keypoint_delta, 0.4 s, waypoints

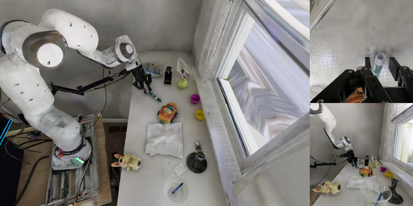R -45 699 676, 42 80 -43, 71 1 71, 35. Camera 720, 0 77 63, 100 0 0

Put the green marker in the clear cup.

R504503497525501529475500479
